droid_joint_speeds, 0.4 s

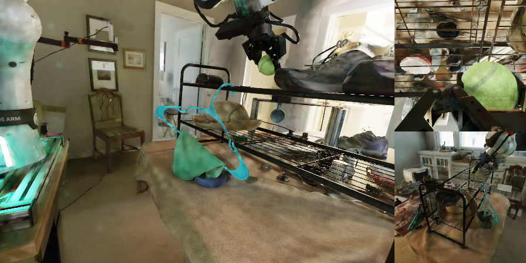R joints 37 17 -57 -112 51 148 -55, 691 -188 381, 58 5 -81, -5 100 2, 58. Camera 200 -659 316, 46 86 -23, 89 -45 7

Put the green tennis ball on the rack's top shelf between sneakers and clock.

[-0.16, 0.22, 0.18, 0.13, 0.21, 0.05, -0.09, 0.79]
